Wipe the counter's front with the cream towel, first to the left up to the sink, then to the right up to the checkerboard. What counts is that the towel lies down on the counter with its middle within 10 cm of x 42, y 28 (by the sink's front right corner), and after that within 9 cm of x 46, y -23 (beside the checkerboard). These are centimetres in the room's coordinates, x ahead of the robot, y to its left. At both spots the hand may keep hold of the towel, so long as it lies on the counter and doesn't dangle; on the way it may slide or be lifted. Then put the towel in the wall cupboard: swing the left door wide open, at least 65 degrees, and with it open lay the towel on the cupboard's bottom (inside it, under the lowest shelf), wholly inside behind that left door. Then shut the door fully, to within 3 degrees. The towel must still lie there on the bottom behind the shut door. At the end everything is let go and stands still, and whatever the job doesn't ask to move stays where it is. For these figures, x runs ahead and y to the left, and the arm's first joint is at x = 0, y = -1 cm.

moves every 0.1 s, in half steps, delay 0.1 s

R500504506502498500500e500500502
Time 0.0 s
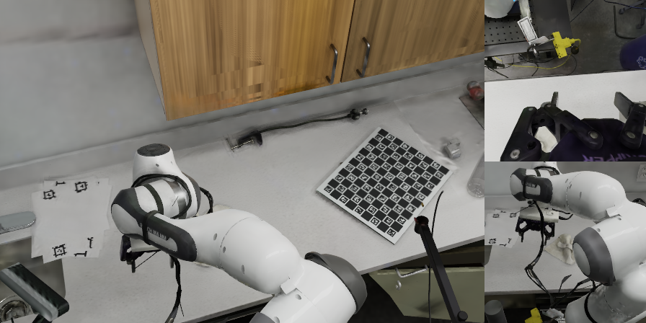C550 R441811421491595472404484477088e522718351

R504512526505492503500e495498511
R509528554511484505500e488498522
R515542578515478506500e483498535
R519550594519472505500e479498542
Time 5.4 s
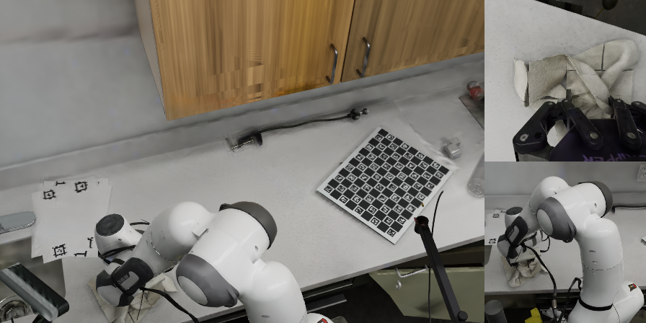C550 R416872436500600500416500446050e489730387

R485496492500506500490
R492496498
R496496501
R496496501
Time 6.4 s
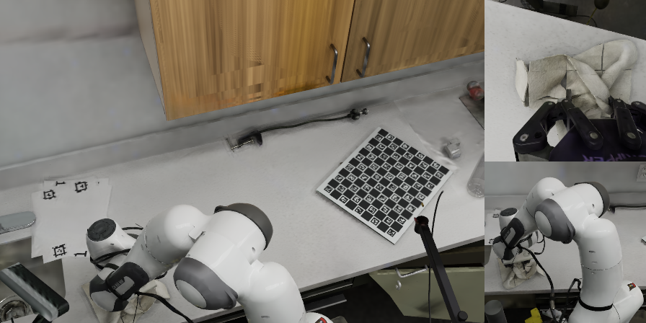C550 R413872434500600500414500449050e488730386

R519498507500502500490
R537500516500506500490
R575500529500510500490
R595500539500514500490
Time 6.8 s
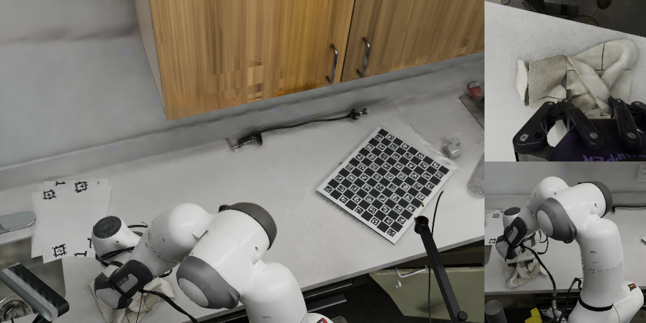C550 R418872436500600500412500452050e491729386

R614500546500516500490
R614502546501516502490
R612502545501516502490
R612502545500516502490
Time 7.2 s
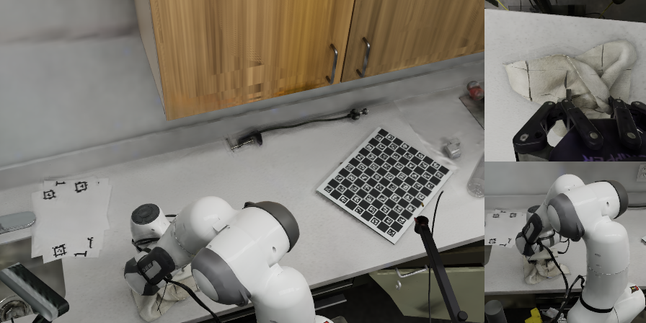C550 R441871446500600500407500464050e499726385

R612500545500516500490
R612500547500514500490
R612500545500514500490
R612500547500516502490
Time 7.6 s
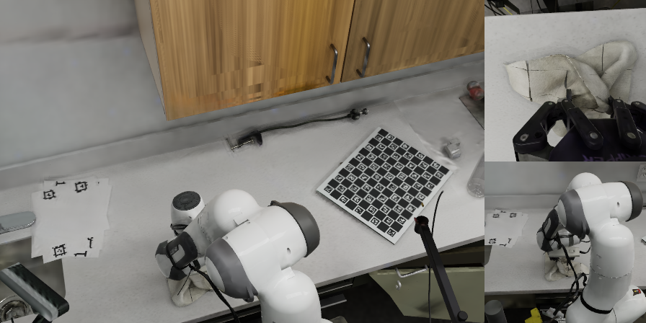C550 R465871456501600500403501475050e506724385

R612502547500516502490
R610502545501516502490
R610500547502516500490
R610502547500516500490
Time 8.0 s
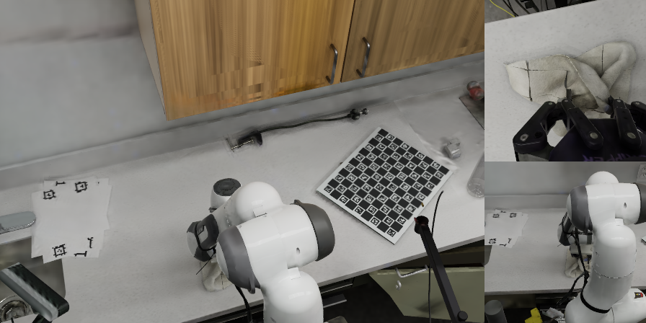C550 R490871466500600500401500488050e512724388

R609502549500516500490
R609502550500516502490
R606502548500514502490
R602502547500514500490
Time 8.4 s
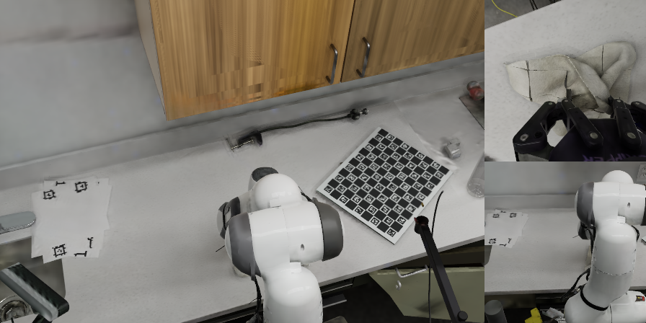C550 R514871476500600500400500501050e516725392

R572502535500510500520
R548502523500506500520
R516500510500504502520
R507500506500500502512
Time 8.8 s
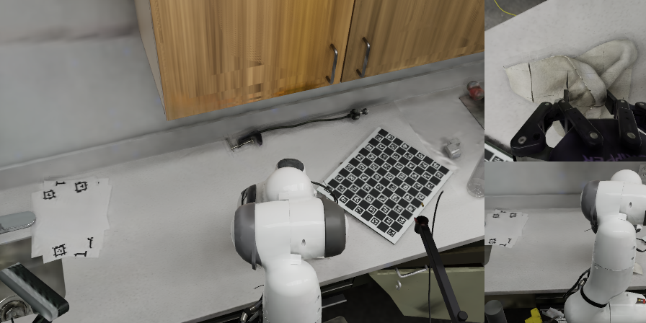C550 R528871482500600500400500508062e518727397

hold
hold
hold
hold
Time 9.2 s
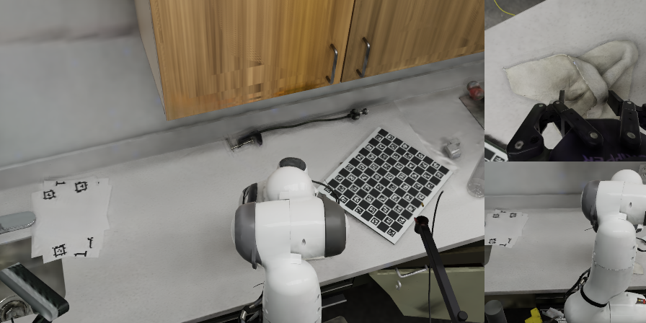C550 R528871483500600500400500508070e518727397

hold
R500482500
R500464498
R501422494
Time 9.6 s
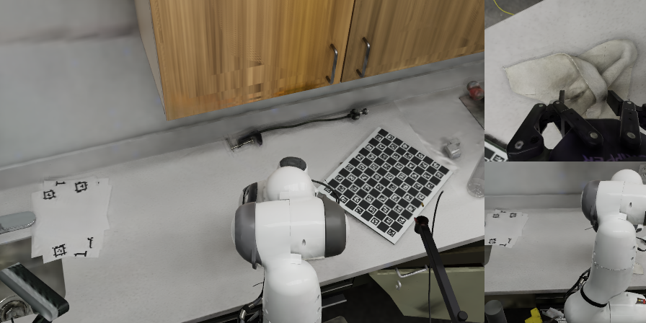C550 R528870483499600500400499508070e519726395

R502396492
R508376494504500499475
R517374498511498499475
R526376503518494501479
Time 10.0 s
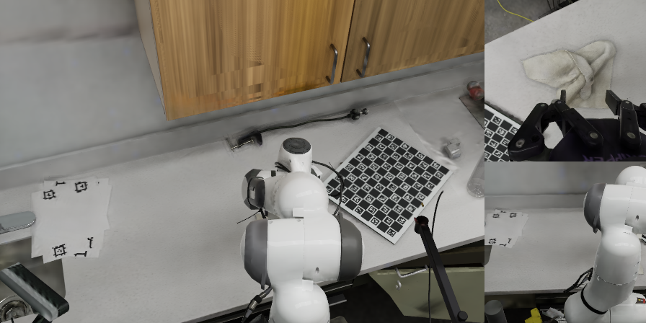C550 R529848483499600503400499507061e524721380

R530378504522492502490
R532382506524492502500
R531382508525492500500
R529382509525492500500
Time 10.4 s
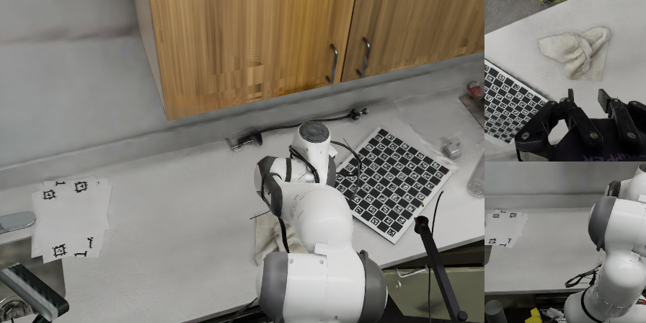C550 R535821486497598520400497501045e529718360

R531380508524492502500
R531380508524492502500
R529382509526490503500
R527382509526490503500
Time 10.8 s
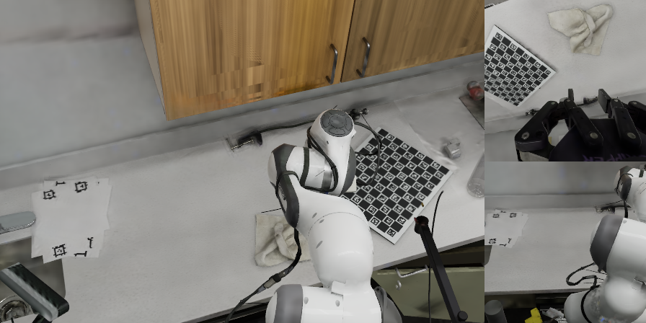C550 R541795489495592539400497494045e533720345

R529382509524492504500
R528380511524492504500
R526380513524490504500
R526382511526490503500
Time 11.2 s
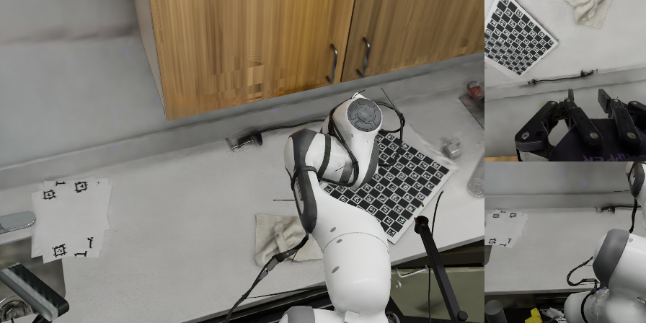C550 R548768491490583556401497488045e536722337

R528382511526490503500
R526380513526492504500
R527380515524492504500
R526390513522490503500
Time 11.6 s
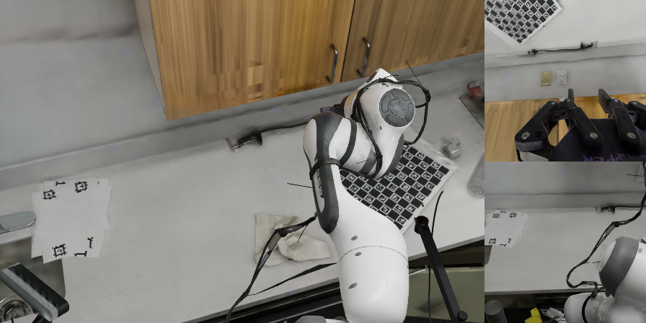C550 R554742494485570570402498481045e540724334

R524398510520490503500
R519428507514494502500
R511452505510496502500
R503482505
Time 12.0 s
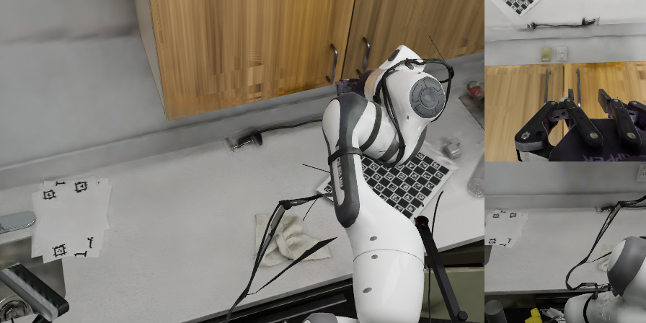C550 R558723495481560578403500476045e544724335

R503496505
R500504502
hold
hold
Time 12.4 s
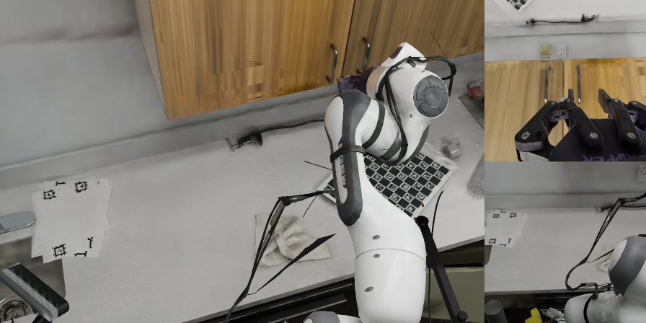C550 R559721496480559578403500475045e544724337

hold
R496512516496500499491
R490524531492500498491
R482540562488502497494
R478548577484502496500
R483538576488500497500
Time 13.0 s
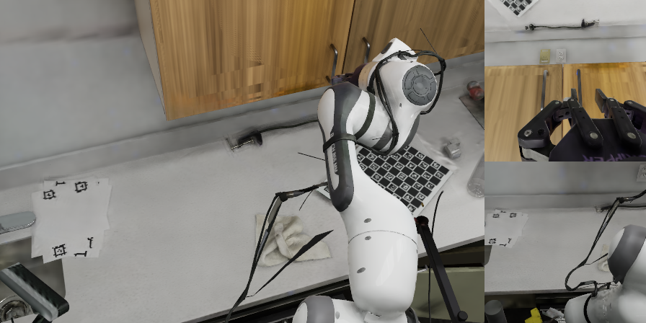C550 R556728504481564575403500476036e542722344

R486522564
R492508548
R492512541
R495506528
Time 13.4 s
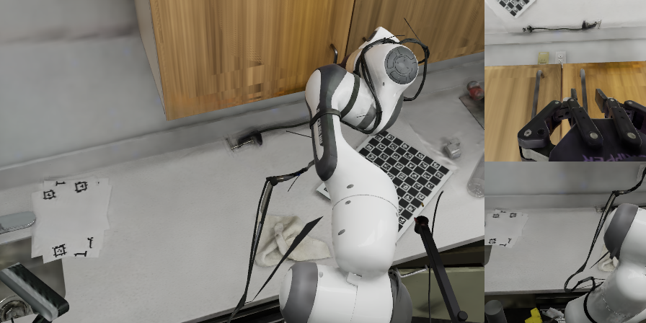C550 R553733517481567572403500475036e538719356

R498500510
R503496497
R501500496
hold
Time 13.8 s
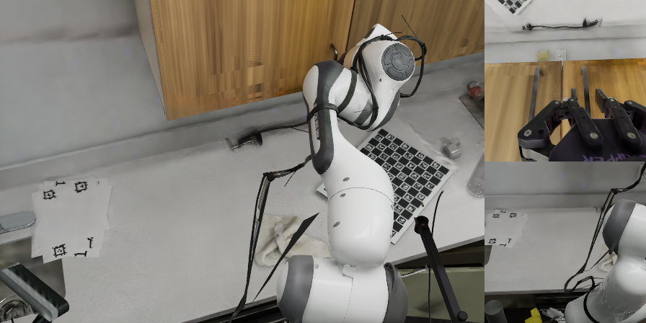C550 R552734519482567572403500476036e537719359

hold
R500500500500500500464
R500500500500500500464
R500500500500500500468
